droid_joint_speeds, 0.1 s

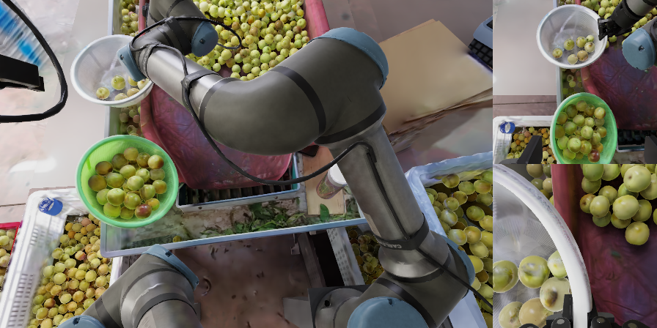R joints -53 -144 -59 -53 107 32, 726 226 196, 4 37 -93, 12 -92 -36, 13. L joints -46 -55 -110 -86 71 40, 377 310 562, 47 -2 -88, 0 -100 3, 88. Camera 79 -21 915, 40 -2 -92, -6 -100 0

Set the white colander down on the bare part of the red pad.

[-0.15, 0.11, -0.10, -0.24, 0.02, -0.67, 1.00, 0.00, 0.00, 0.00, 0.00, 0.00, 0.00, 0.00]
